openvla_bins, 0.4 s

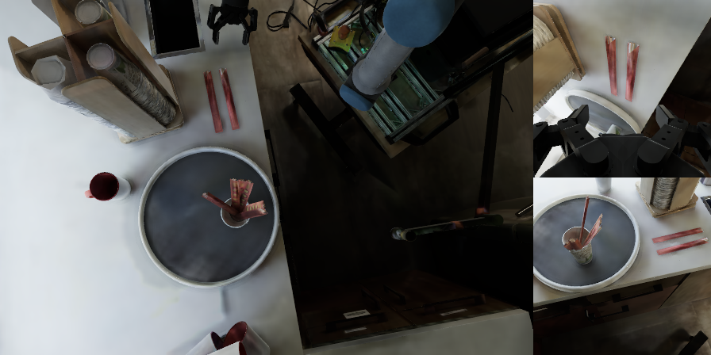R -108 -409 985, -19 75 64, 88 -16 44, 85. Camera 1095, 0 -10 -99

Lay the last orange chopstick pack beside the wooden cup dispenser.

128 128 128 128 128 128 255
